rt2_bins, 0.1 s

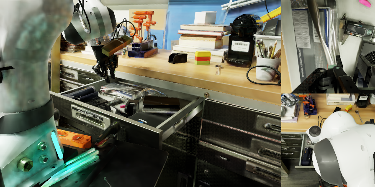R 504 95 307, 28 -5 -96, -93 25 -29, 32. Camera -294 -398 584, 86 37 -35, 40 -92 0

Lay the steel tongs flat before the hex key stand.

0 129 128 128 127 128 131 163
